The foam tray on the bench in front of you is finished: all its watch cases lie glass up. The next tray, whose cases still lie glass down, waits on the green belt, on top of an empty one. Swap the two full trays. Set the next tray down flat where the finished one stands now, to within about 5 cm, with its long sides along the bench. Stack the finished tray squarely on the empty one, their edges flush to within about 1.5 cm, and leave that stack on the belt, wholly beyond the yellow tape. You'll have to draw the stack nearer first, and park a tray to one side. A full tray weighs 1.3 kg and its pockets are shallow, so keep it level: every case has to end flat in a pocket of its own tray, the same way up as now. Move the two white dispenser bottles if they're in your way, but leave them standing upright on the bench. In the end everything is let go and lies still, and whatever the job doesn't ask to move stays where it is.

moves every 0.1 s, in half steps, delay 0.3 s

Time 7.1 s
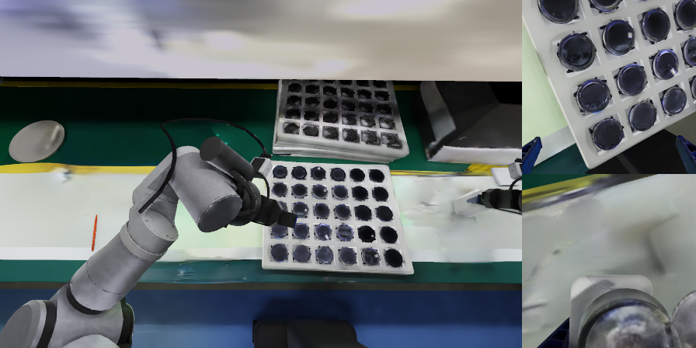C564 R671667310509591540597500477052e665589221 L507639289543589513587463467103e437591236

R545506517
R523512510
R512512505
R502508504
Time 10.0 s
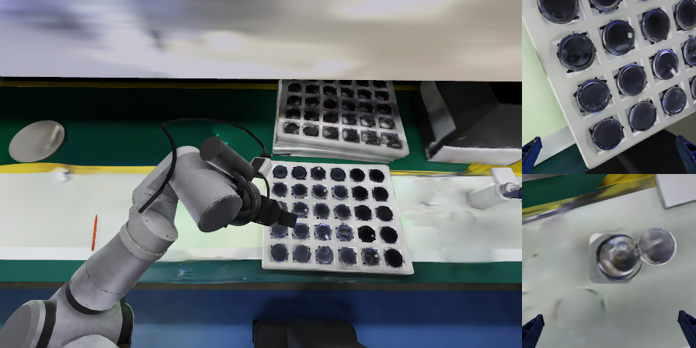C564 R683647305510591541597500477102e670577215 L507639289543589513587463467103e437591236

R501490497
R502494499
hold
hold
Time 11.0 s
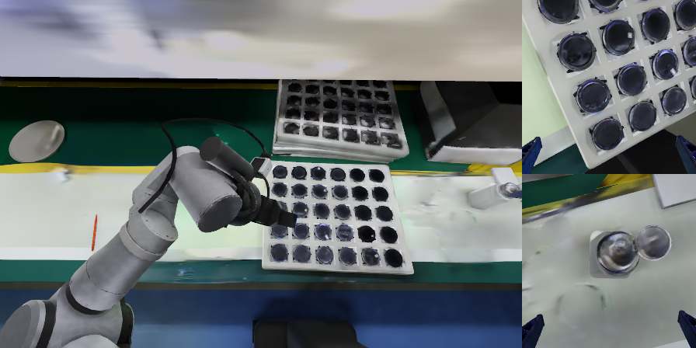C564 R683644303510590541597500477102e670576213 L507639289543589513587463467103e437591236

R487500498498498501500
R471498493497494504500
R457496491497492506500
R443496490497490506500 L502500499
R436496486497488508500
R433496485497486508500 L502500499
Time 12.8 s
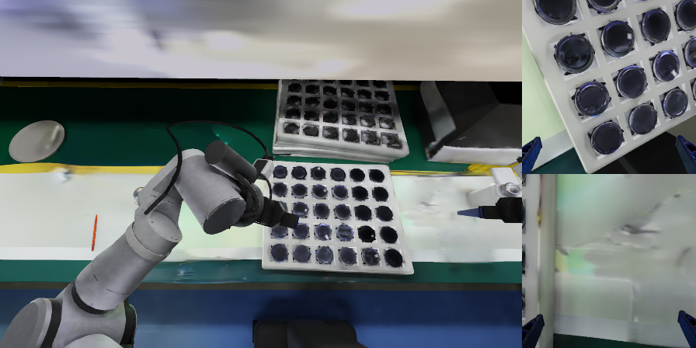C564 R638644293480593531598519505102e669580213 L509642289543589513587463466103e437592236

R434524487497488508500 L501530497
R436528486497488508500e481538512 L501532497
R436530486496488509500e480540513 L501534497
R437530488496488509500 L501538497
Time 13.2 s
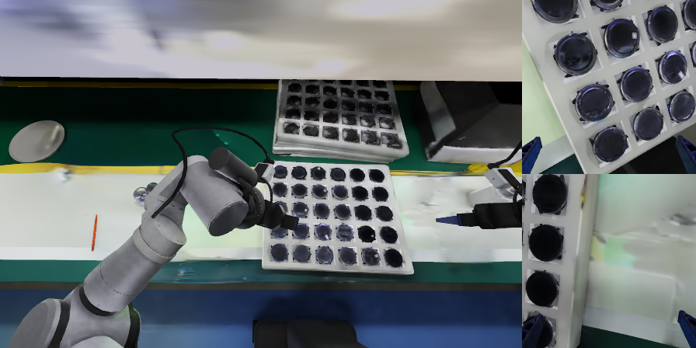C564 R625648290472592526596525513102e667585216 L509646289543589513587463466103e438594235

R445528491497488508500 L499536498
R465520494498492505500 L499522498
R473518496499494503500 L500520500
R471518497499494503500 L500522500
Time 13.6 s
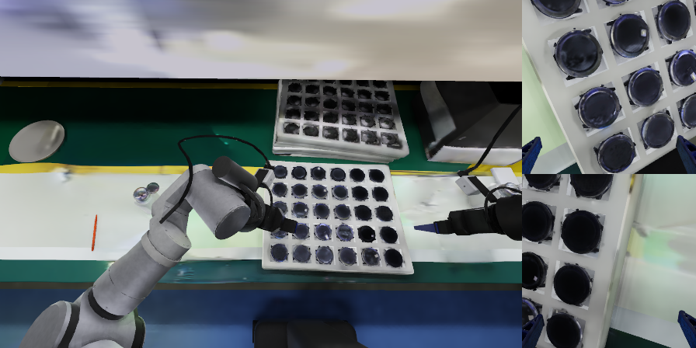C564 R614653288466591522593531519102e664591218 L510652289543589513587463466103e439597233

R470518495498494505500 L501522497
R478514496 L499518498
R482512496499498503500 L499514498
R483510498 L499512498
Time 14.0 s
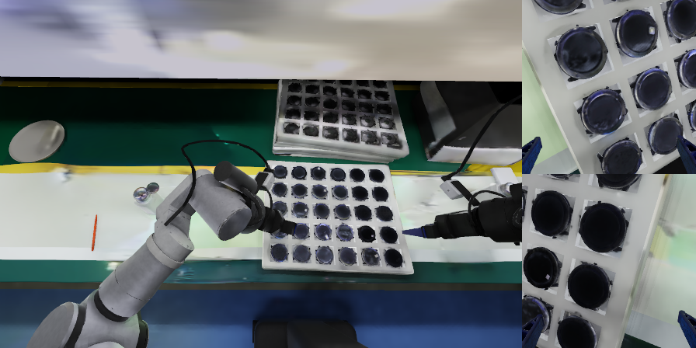C564 R607657286462591519591534523102e662594219 L510657289543589513587463466103e440598232

R485510501499496503500 L499512498
R489506501 L499510498
R490506498 L499510498
R487508498 L500510500
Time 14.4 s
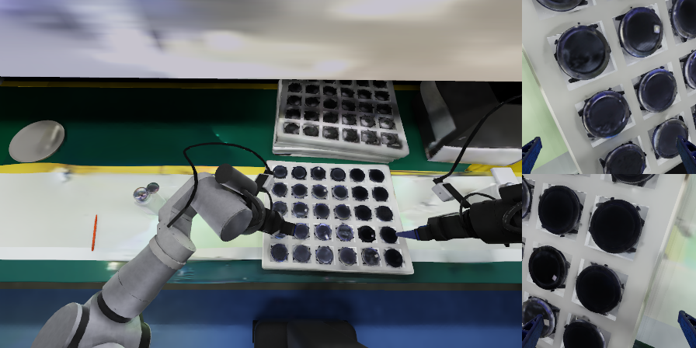C564 R603660285460590517590536525102e661596220 L510659289543589513587463466103e441599232

R486508499499498503500 L499510498
R490504498 L499506498
R496502502 L499504498
hold
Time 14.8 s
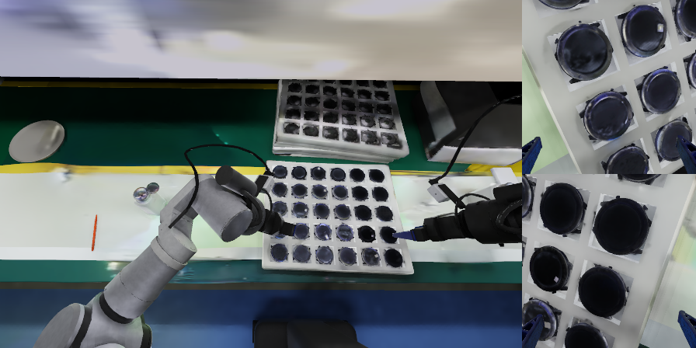C564 R602662285459590516590536526102e660597220 L510661289543589513587463466103e441600231

hold
R496500500
R496500500
hold
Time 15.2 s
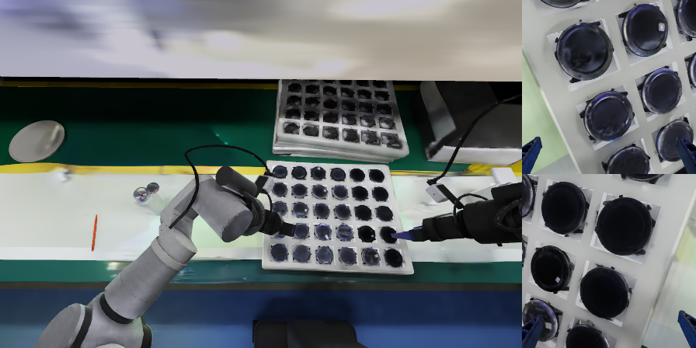C564 R601662285458590516589537526102e659598221 L510661289543589513587463466103e441600231

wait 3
R500512500 L500514500
R500526500 L500528500
R502534499 L499536498
R501536497 L500536500
R495532498 L506532499
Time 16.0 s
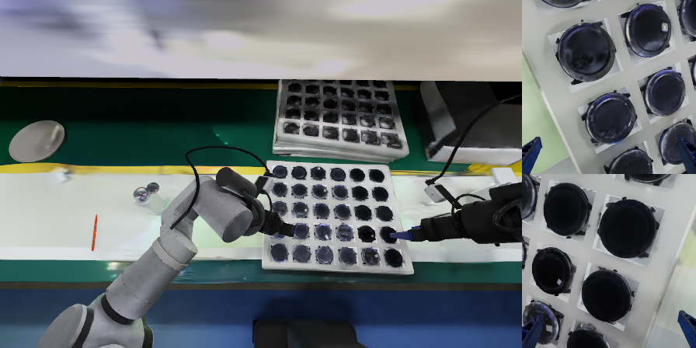C564 R601663286458589516589537527102e659599221 L510663289543589513587463466103e441601231

R490528498 L510528497
R486518499 L514516497
R482508500 L517508498
R476498501502500504500 L523496501500502496500
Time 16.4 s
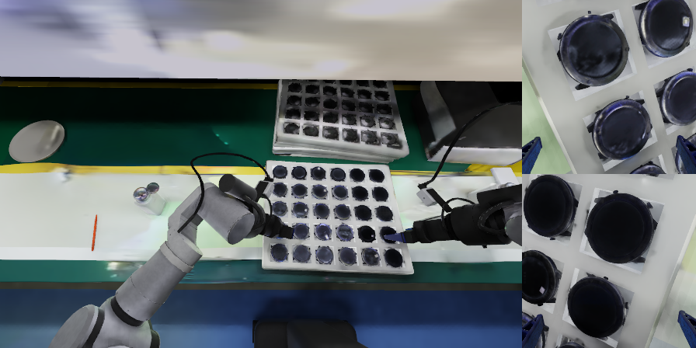C564 R600669286458589516589537526102e657601220 L510670289543589513587463467103e443603230

R470490502503498505500 L529488503501502493500
R468486503502498508500 L533484503501502493500
R463482504503498510500 L538480503503502492500
R473480501503498510500 L542478498503502492500
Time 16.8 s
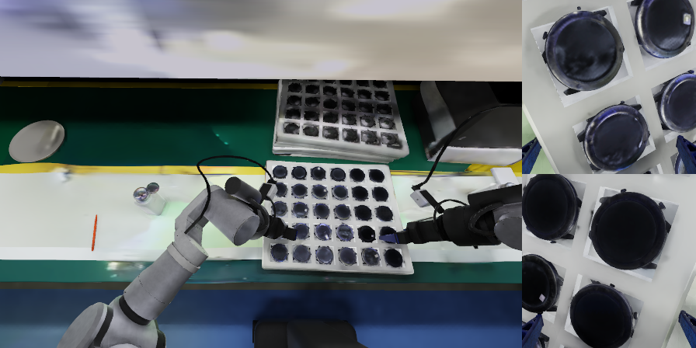C564 R598672285458590516589537526103e655603221 L513672288543589512587463467104e445605230

R481478499503496510500 L547476495502504490500
R500482491502496508500 L566476488503504489500
R516486487502498508500 L581478482503504489500
R530488484502498508500 L595478475503506489500
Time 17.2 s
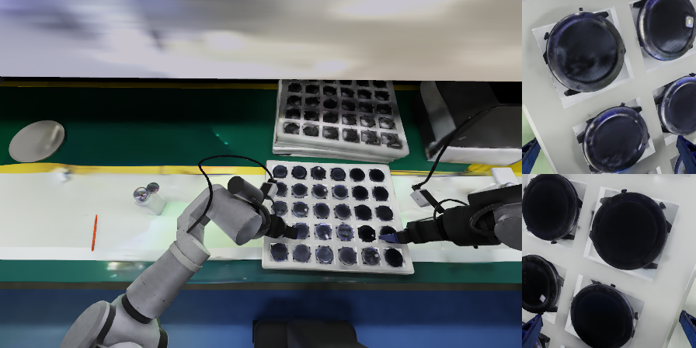C564 R598671286459590516589537526104e655603221 L513672289542590513588464468104e445605231

R534488482502498508500 L599478473502504490500
R538490482501498506500 L604476470501504488500
R538490482500498509500e508488469 L602476471503506489500
R538490482500500509500e506490469 L602474471503506489500e552534504
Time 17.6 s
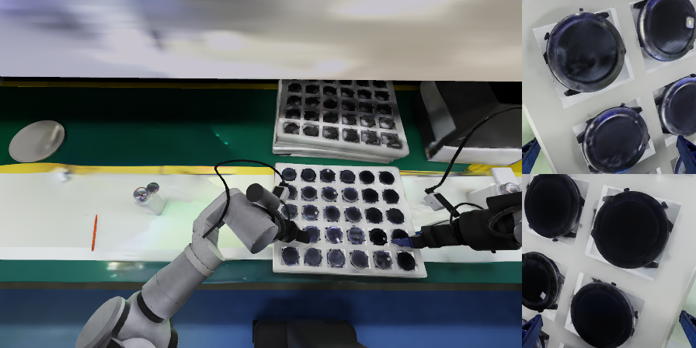C564 R607671283458589516589537528104e659599215 L522672286542590513588464469104e450609231

R538490482500500509500 L602474471502506487500e554534503
R537490480499498507500 L602474471502504487500
R538490482501498506500 L601474469502504487500
R540490481502498508500 L603474468502504487500
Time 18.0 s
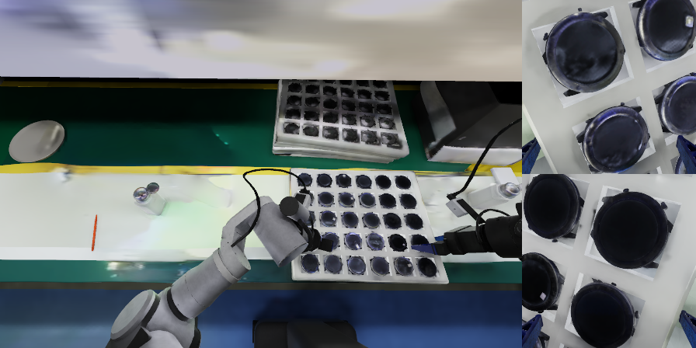C564 R621671278458589515589537529104e662595209 L536672281541590513588464469104e458615233

R537492480500500509500 L601474469503504489500
R538492482499500507500 L601474469503506489500
R540492481499498507500 L601474469502506487500
R535492481500498509500 L596474472501504488500
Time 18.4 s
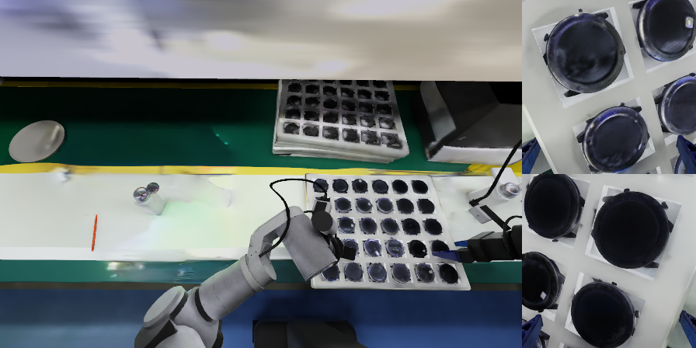C564 R632671275458590515588536530104e664591205 L547672276541590514588464470104e466619233

R531492481500498509500 L592474472501504488500
R517492484499500507500 L576476478502504487500
R505494488497500508500e496506497 L566476483503504489500
R492494493500498509500e496510500 L549478490502504490500e515496519
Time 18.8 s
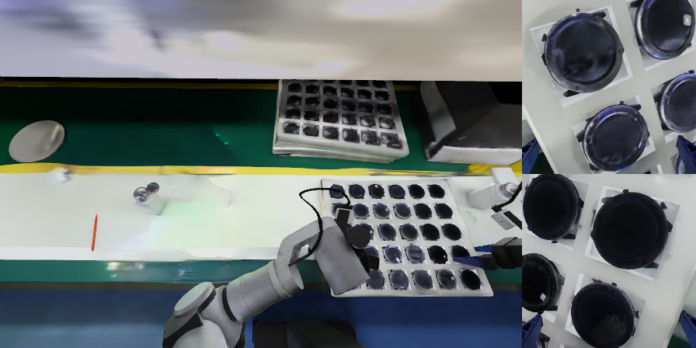C564 R647671271458590515588536531104e665588202 L562672270541590514588464470104e477622235

R482494500502498508500 L539478493502504490500e503492523
R485496501500498504500 L523484501503502492500
R494496501499500503500 L511488503502502495500
R503494501 L501490506503500496500
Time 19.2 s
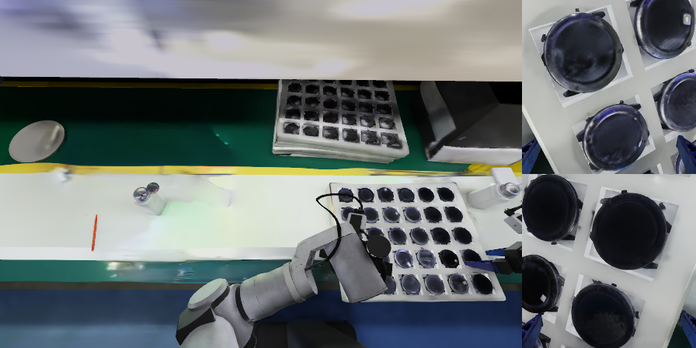C564 R653671269458590515588536530104e665588202 L568672268541590513588464470104e482623236

R512494501500500500500 L492494506
R517488502 L488486507e478492509
R522482502503502501500 L482480505504498498500e478490509
R515458503506504503500 L488454507508496498500
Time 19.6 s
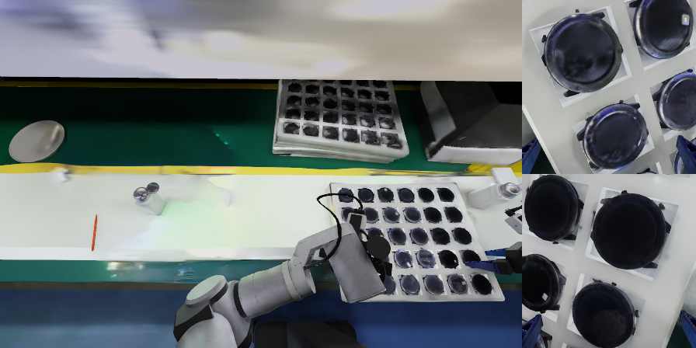C564 R653671268457589515588537530104e665588202 L568672268542590513588463470104e481622237

R509438500509506504500 L494434506510496497500
R505446502508502503500 L497444508510498497500
R506466499504502500500 L497464506508498498500
R502484499 L496484502
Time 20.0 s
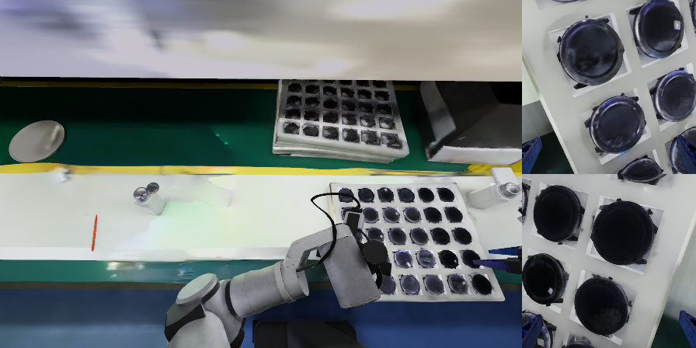C564 R655667269456588517588538530104e666586201 L565667268543589516588462470104e477621238

R502494499 L499492503e494494510
L497498504e494494510
hold
hold
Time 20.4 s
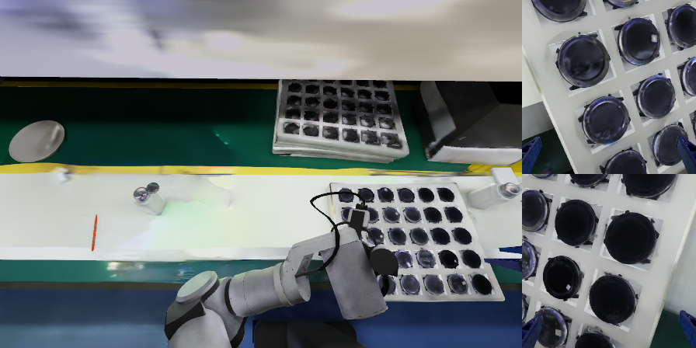C564 R655659269455587522588538530104e667583197 L565659269545587521588462470104e477620239

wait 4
R498498505 L497498506
R494496510503502501500 L495496512
R486492525505504502500 L489490531505498497500
R481488537505506502500 L483488545507496496500
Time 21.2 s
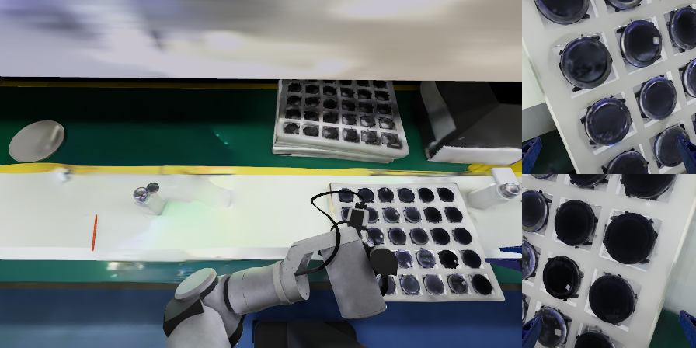C564 R656658270456587522588537530104e667583197 L565659269544587521588463470104e476620241

R474486550508506503500 L475486556508496498500
R472486553510506502500 L474482561510496497500
R470484554510506502500 L472482567510494497500
R470482554511506503500 L473482564508496498500
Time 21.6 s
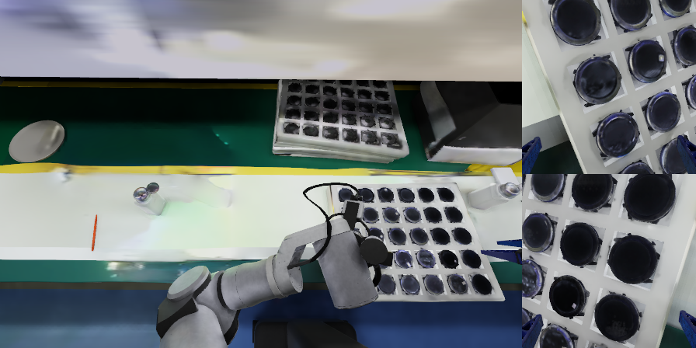C564 R653656275456586526589537528104e667583199 L562657276546585525587462469104e473618242

R471482556511508503500 L474482566508496498500
R470484554510508502500 L472482567510494497500
R468486555510506502500 L472486567509494495500
R468488555511506503500e490528523 L472488567509496495500
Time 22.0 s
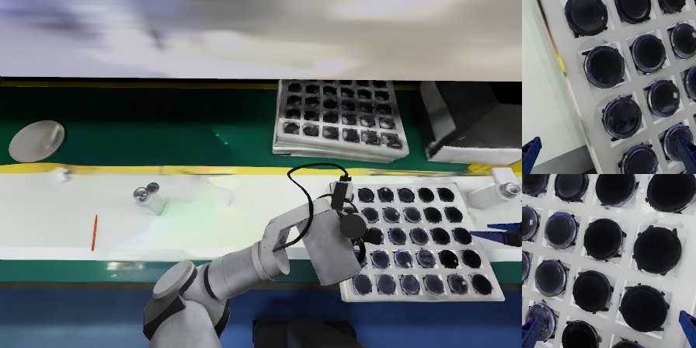C564 R648652287456583535590537525104e666585202 L557653289547583531587462469104e469615244

R469492557511508503500e486530525 L470492568508494498500
R467496558511508503500 L470496568508494498500
R467498558511508503500 L470500568510496497500
R466500556508508503500 L469502566510494497500
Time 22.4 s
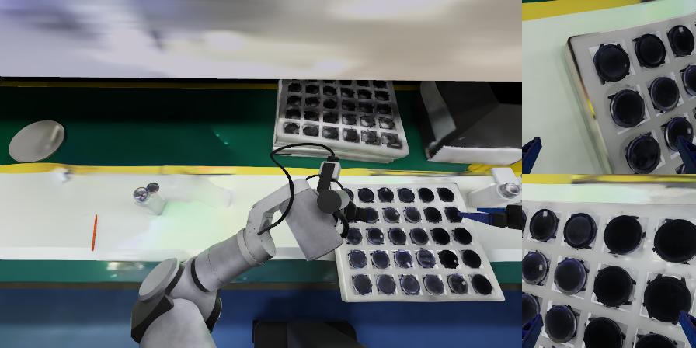C564 R642650298458580543591536522104e665589207 L552650302549579538587461469104e465612246

R466500556508506503500 L469502566508494498500
R467500558511506503500 L471502565508496498500
R469502557511508503500 L470502568510494497500
R468502555510508502500 L469504566507494496500e504500503
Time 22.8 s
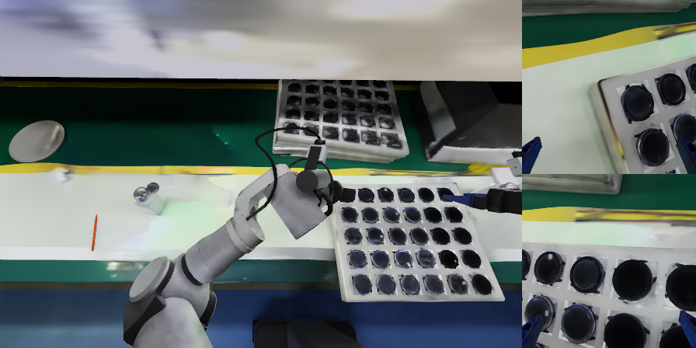C564 R636649310459576551591536519104e663593212 L546649315549575545587462469104e463610247

R468502555510508502500 L469504566507494496500
R466502556509508504500 L472502567509494495500
R469502557509508504500 L471502565510496497500
R469500557511506503500 L469502566508494498500
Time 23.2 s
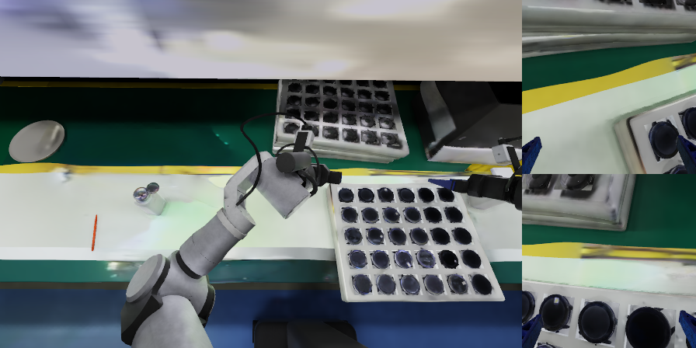C564 R630649322462571559592536516104e660598218 L541649329549571551587462469104e462609248

R466500556510506502500e466530534 L469502566507494496500
R467502558508508503500e462530536 L472502567509496495500
R467500558509508504500 L471504565507494496500
R469500557511508503500 L471504565507494496500
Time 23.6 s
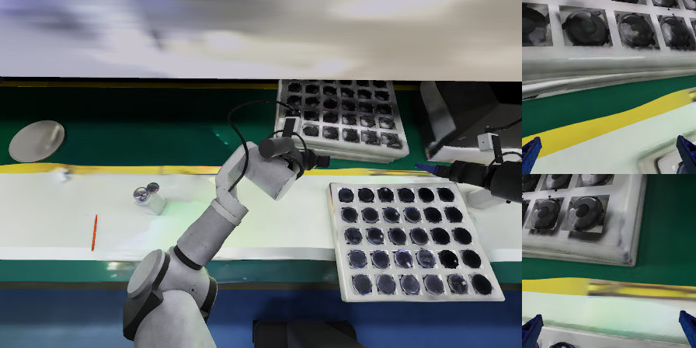C564 R625649334464566566592536513104e655602224 L535649342550565557587462468104e463608251

R469502553508508503500 L474502561508496498500
R472502546506506503500 L476504553506496499500
R482500530505502502500 L486502534504496498500
R485502524504502500500 L487502527504496498500e515502508
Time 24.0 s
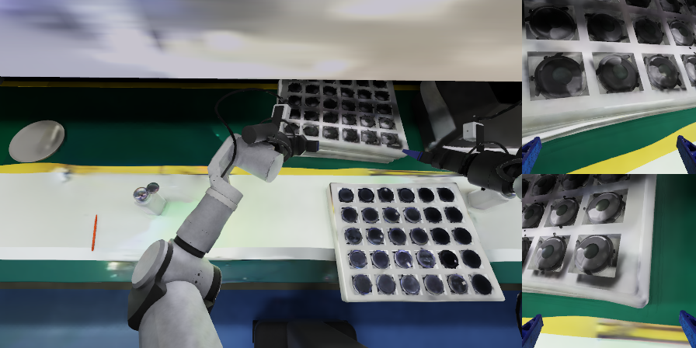C564 R620649344467561572592537510104e649607230 L530649354550561562587461468104e465606254

R485502524504504500500 L488502529
R483500523 L487502527503498496500
R489500513 L492500515
R490500512503502501500 L494504510
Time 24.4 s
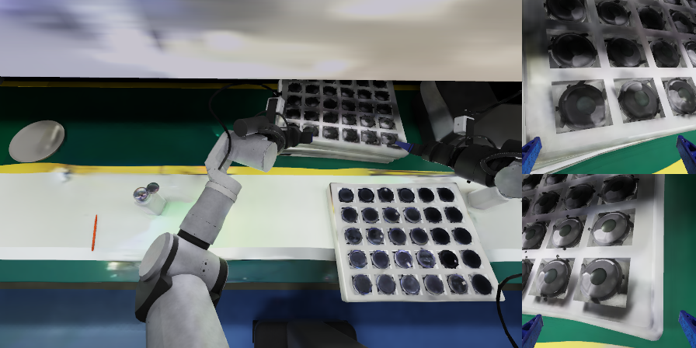C564 R616649351470558576592537509104e645609235 L527650362549558565587462468104e467605257

R490502512 L496502514502498499500
R489502513 L492500515
R491500514503502501500 L495502512
R493502508 L497500511
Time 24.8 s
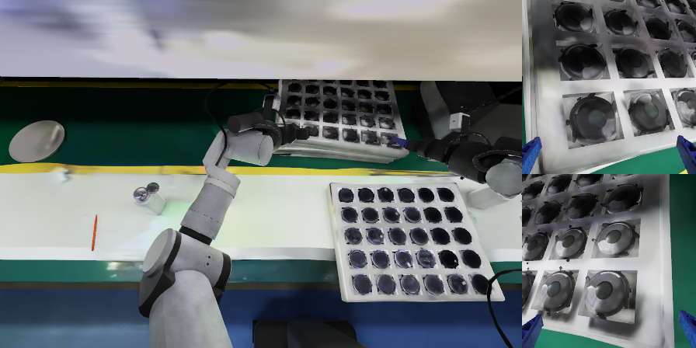C564 R614649355471556578592538507104e642610237 L525650367549556567587461468104e469604259

R492504506 L498502510502498499500
R493502508 L497502511
R491500509503500501500 L496502509
R494500506 L498500505
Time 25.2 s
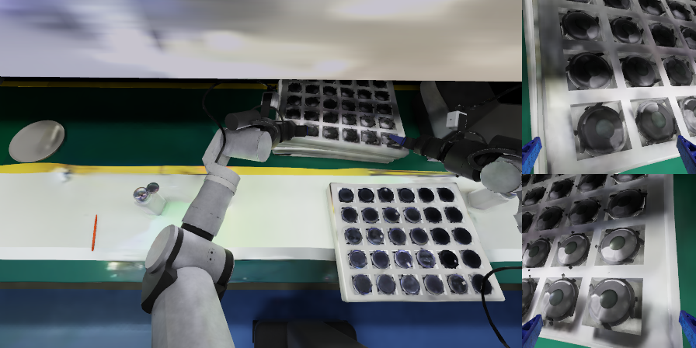C564 R613649357471555579592538507104e641610238 L524649369549555568587462469104e470603260

R496504500 L500502500
R496504500
R496502500
hold
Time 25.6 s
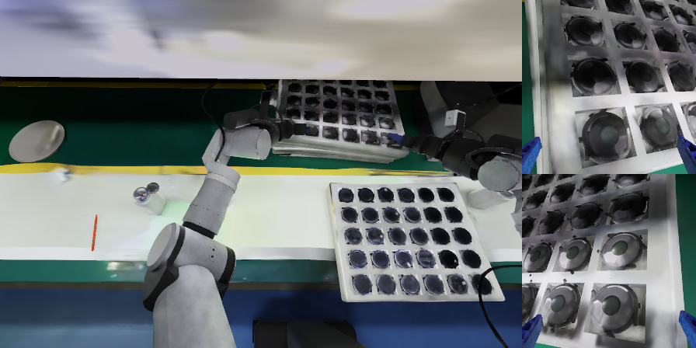C564 R613649359471554579592539507104e640610239 L523649371549555568587462469104e471602261

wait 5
R501514515500504500500 L503514514502496499500
R503528528503508501500 L505526527504490498500
R503534535503510501500 L505534531504488498500
R505536536503512501500 L506534533504486498500
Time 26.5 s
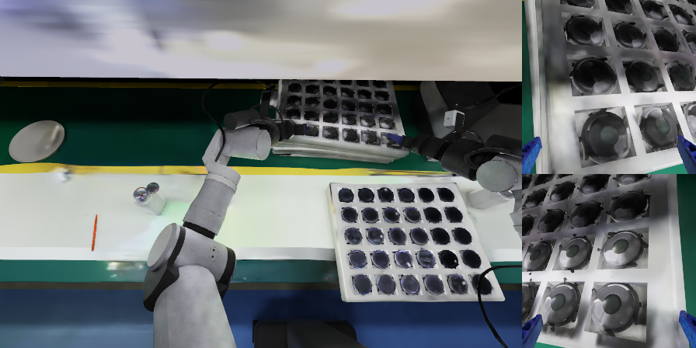C564 R612650359472554579592538507104e639610240 L523650371548554569587461469104e472603261

R496530527503508501500 L507532521502490499500
R489528513 L512528510
R486514507 L514516504
R484504504 L518504500
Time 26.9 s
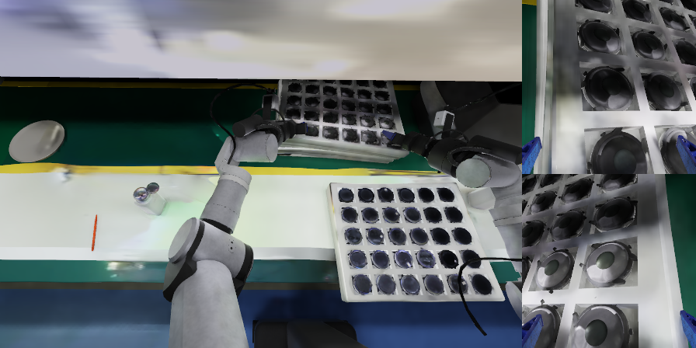C564 R613656366477552583592539501104e634612243 L525657377543551574589461475104e479603264

R474490507502498504500 L530492498501502497500
R462484509504496507500 L543486495500506496500
R457478509504496507500 L546480494500506496500
R454472506504496507500 L551476493502508495500
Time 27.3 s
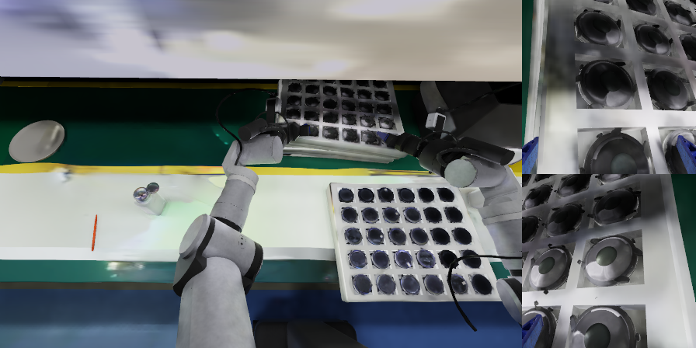C564 R611659367478552583592538500104e631612245 L527660378542552575589461477104e483603265

R454470499505494509500 L549472485503508494500
R456468494506492508500 L543470479503504494500
R457474479505492509500 L546472462503504494500
R461476469504492507500 L545472449503504494500
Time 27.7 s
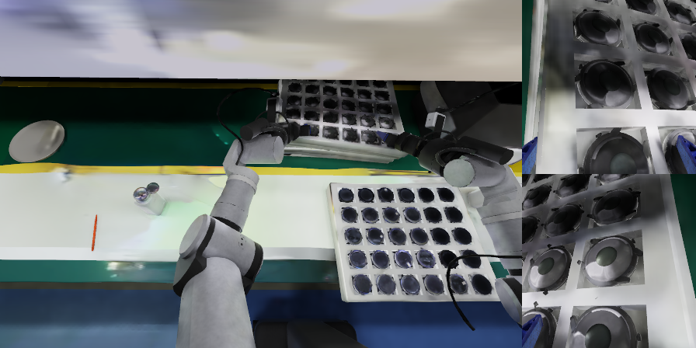C564 R611659367479552583593538500104e631613244 L527659377541552575589461477104e482604264

R461480457504492507500 L545474435504504491500
R461478453504490507500 L545470431504504491500
R462480450504490507500 L546472428504504491500
R463480452504490507500 L544472429504502491500
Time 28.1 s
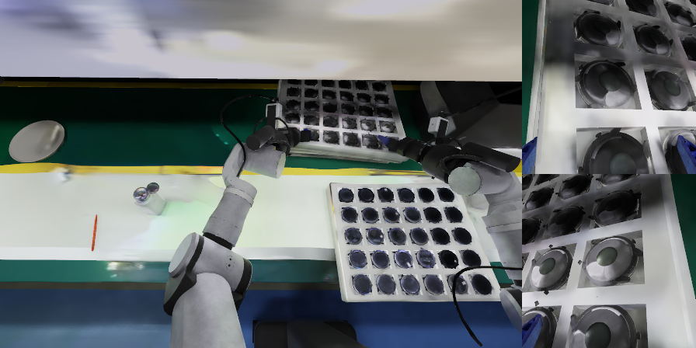C564 R610658361477551583592538502104e633614239 L526659370539552576590462479104e477610256

R464482458502492508500 L543474436503502489500
R465482464502492508500 L546474446503504489500
R463484477504492507500 L545478465503506492500
R464490487504494507500e490508489 L544482477503506492500
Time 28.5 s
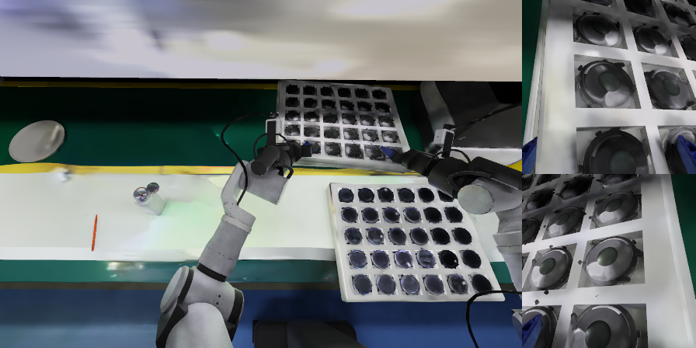C564 R610657352475551582592538505104e636616230 L526658358537552577591462481104e474617245

R469490496502496508500e489506497 L536484488503504492500
R475492500501496506500 L528486494502504495500
R488492502502498504500 L513488500503502496500
R501494502501498502500 L497492504502500499500
